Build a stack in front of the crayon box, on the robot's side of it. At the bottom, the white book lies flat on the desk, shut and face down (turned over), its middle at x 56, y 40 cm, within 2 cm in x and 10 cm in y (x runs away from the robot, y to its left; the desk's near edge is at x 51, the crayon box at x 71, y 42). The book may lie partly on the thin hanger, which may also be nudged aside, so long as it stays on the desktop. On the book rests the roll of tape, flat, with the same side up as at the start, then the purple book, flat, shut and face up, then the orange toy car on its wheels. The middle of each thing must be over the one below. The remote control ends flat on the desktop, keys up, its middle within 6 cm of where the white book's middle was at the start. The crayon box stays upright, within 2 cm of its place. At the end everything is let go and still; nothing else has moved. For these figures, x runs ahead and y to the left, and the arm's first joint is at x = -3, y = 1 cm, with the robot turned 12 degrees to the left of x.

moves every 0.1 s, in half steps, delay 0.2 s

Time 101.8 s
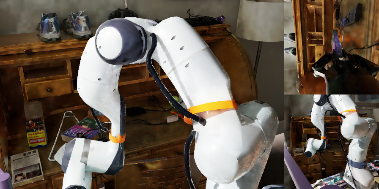C526 R443662480485511598504599489030e498543411

R508500428514494509490
R511514443513496507490
R510522459513498507490
R508520471513498507490
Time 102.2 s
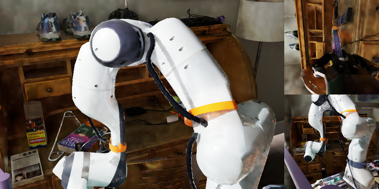C526 R444666467480510598504599491030e495545408

R503504487513500507490
R494500496513500507490
R488496504513500507490
R483494506514500509490
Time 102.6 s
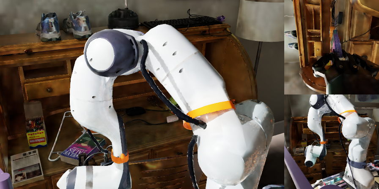C526 R447672463479510597504599491030e492549408

R481494507514500509490
R481494507514500509490
R481496507513500507490
R481498507511498508490
